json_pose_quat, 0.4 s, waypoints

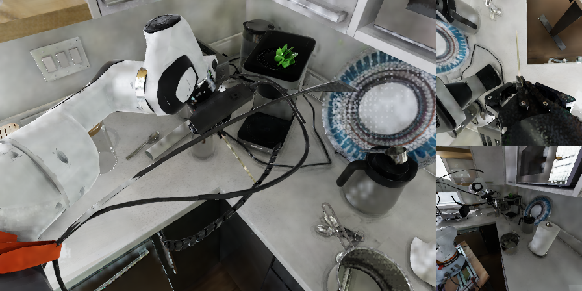R 591 126 255, 22 -25 -94, -74 59 -33, 6. Camera 92 -54 802, 62 23 -75, 35 -94 0
{"arm": {"position": [0.591, 0.126, 0.255], "rotation": [0.047, -0.421, 0.891, -0.160], "gripper": 0.006}}

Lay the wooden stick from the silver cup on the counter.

{"arm": {"position": [0.563, 0.040, 0.111], "rotation": [-0.170, -0.429, 0.857, -0.228], "gripper": 0.000}}
